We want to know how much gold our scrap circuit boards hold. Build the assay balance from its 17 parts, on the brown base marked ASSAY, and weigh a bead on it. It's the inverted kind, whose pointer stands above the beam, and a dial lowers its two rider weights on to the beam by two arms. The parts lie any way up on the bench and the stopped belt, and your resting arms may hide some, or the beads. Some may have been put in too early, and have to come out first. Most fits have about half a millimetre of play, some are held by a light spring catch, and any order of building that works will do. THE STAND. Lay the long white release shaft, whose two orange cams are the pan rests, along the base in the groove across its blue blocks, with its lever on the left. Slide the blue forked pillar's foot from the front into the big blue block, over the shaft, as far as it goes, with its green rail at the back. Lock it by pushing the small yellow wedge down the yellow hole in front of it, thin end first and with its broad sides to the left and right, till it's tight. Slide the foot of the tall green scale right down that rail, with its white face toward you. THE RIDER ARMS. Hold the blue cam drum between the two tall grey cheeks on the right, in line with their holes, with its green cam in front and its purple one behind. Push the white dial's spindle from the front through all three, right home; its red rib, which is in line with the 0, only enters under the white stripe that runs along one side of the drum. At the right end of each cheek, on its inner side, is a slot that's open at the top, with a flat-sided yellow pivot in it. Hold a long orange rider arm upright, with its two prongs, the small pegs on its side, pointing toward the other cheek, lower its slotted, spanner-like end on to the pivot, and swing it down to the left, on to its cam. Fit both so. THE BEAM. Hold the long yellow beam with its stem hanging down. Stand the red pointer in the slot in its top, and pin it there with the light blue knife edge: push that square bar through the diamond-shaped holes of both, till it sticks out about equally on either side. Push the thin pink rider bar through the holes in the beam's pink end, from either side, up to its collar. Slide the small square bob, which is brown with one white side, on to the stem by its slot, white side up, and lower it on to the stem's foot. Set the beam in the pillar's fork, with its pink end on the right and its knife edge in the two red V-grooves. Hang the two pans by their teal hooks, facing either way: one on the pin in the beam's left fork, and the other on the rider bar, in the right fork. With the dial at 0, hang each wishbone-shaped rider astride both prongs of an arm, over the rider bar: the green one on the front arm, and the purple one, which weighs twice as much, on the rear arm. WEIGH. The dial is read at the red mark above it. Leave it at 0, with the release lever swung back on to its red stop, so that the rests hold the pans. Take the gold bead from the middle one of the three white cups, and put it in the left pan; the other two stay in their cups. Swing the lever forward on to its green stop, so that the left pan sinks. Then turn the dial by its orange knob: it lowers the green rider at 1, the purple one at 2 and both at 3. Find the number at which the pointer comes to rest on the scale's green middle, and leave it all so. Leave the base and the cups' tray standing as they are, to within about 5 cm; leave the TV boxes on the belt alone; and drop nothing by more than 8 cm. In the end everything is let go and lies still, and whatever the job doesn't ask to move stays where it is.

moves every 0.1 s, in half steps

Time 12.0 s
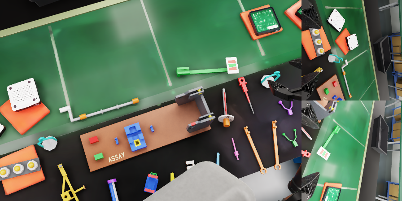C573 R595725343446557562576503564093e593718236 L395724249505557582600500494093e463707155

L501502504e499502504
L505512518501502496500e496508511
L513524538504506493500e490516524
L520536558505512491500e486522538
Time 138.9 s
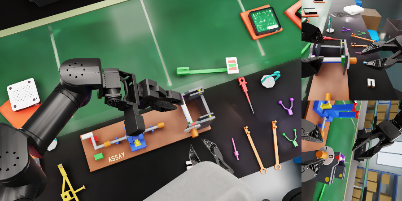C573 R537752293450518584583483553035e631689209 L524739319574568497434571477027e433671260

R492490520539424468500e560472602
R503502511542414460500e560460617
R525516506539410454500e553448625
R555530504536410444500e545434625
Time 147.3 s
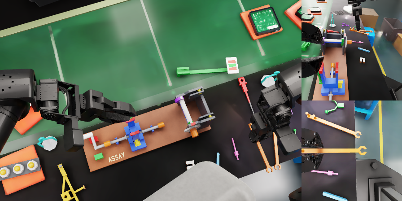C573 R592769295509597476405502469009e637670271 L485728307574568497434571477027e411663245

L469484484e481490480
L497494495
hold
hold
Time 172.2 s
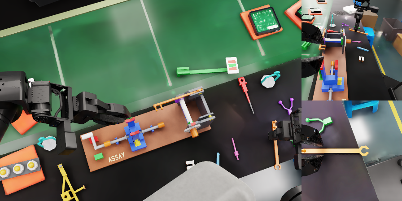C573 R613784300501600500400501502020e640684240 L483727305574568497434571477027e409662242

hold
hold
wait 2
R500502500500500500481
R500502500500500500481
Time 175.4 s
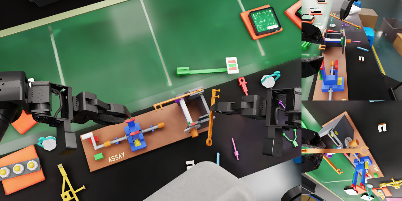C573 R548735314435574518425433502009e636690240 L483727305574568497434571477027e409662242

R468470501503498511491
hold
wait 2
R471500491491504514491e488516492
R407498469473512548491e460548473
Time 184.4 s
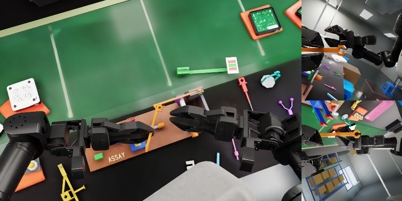C573 R514710303402511518499412547019e623703224 L503721293600506505497589454010e413684232

L507546458507504517491e484502470
L506556447512506521491e481502461
L501560442518508522491e478502456
L499560443521506525491e476498449
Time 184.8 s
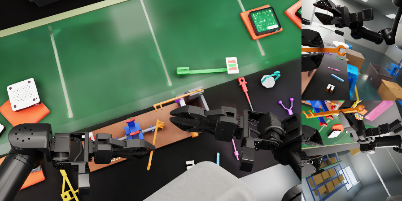C573 R514710303402511518499412547019e623703224 L503734282597523502479591464010e408684224

L496556446527506527491e473494444
L491552449533508529491e474490442
L488540459535508528491e476486442
L487528469540508525491e476482442
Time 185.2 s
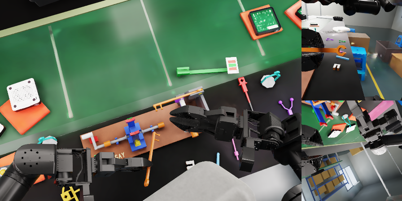C573 R514710303402511518499412547019e623703224 L500746273590543505457590489010e403682213

L488516477543508524491e479480445
L489502482542508521491e480478450
L493490487539510516491e484478457
L496484492536510513491e488480465
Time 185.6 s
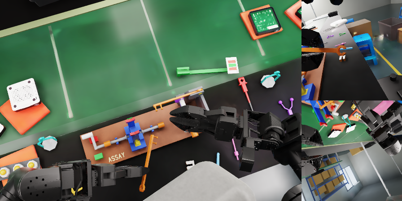C573 R514710303402511518499412547019e623703224 L498747270583554515444581518010e400678203

L499480496530508511491e490482470
L501482496522506509491e493484477
L503488499513502504491e496490486
L500494500e498496493
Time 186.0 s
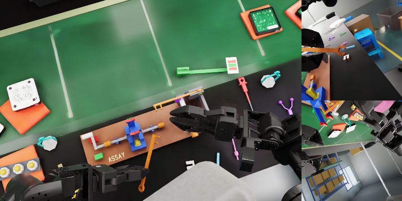C573 R514710303402511518499412547019e623703224 L498744270581555520441575531010e398675199

L500500500
hold
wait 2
L498508499501500503491e501502498
L491530495505498510491e501502490
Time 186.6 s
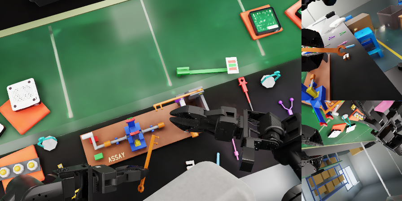C573 R514710303402511518499412547019e623703224 L497746270579557521439573532010e398675198

L481554492511496520491e502502480
L474570482515494528491e501500471
L474572477518492529491e501500463
L475564471520494529491e502498459
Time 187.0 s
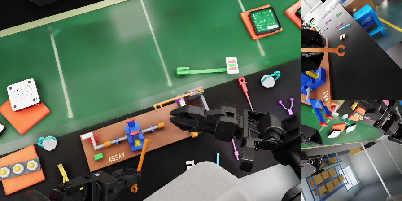C573 R514710303402511518499412547019e623703224 L492758270567567532426556537010e398676193

L480550471523494528491e502496459
L487528473526494525491e502492459
L495508469525494520491e501488463
L503490471523494513491e502488467
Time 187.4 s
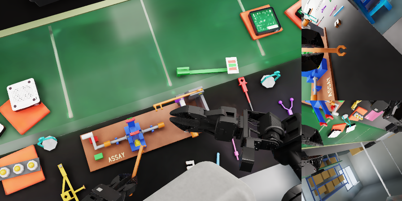C573 R514710303402511518499412547019e623703224 L487764266550570551414530542010e399674185

L508482475518494510491e502488473
L508482481515496507491e502492480
L508486488510498501491e500494487
L502496492e499496496
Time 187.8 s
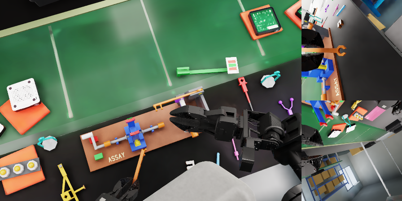C573 R514710303402511518499412547019e623703224 L488761264546566560412522542010e399673181

L502500494
L501500498
hold
hold
R498498499497500503500e500500500
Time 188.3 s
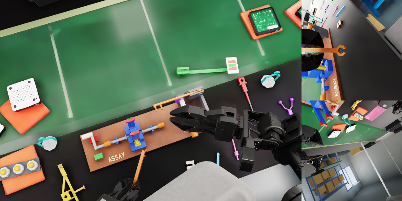C573 R514710303402511518499412547019e623703224 L489761263546566559412523542010e399672181

R496494501486504510500e498502493
R494492505473510519500e495502484
R492492506458514527500e492502472
R491500508446516533500e488502465
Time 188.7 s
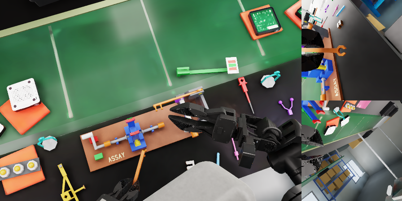C573 R514709305403502524513423562019e622703221 L489761263546566559412523542010e399672181

R493514508436520537500e485500460
R496540507426522536500e486496452
R495562496416520535500e484494449
R489582480412520534500e483492447
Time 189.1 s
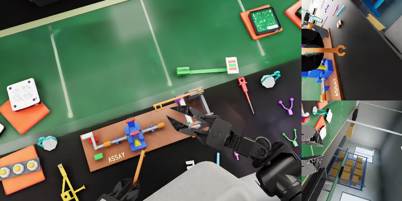C573 R513718307410495543543480588019e619702211 L489761263546566559412523542010e399672181

R481598461408518532500e482488444
R471608437407514530500e481486446
R463604415410510527500e482484449
R457594397415506524500e484482451
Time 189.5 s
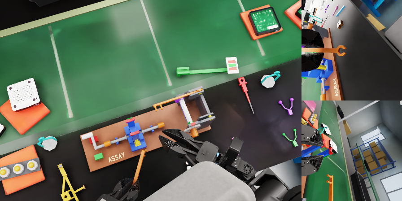C573 R508741293414510550549547574019e615700201 L489761263546566559412523542010e399672181

R451574387424504523500e484482455
R451556388433500519500e485484462
R455538400445498516500e487486469
R466518427460500513500e491490476
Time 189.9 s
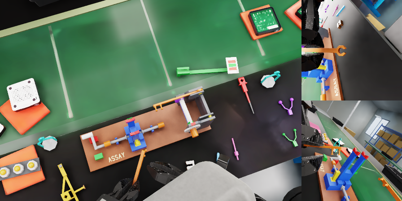C573 R499752272412521543541580544019e613697194 L489761263546566559412523542010e399672181

R478506456477500507500e494494486
R489500482491500503500e495498494
R496498499
hold
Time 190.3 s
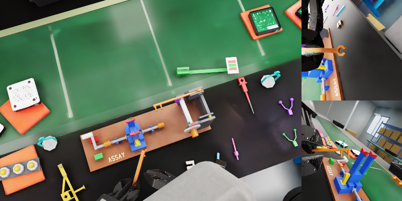C573 R497753268412522542539584538019e612696193 L489761263546566559412523542010e399672181

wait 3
R492500504
R488502505
R486502506
R488502505e505512518
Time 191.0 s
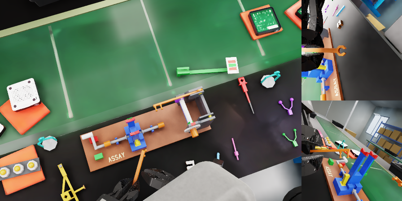C573 R495753269412522542539584538019e611697193 L489761263546566559412523542010e399672181

R490502505e508510521
R491504503
R491502503503500499500
R492502504
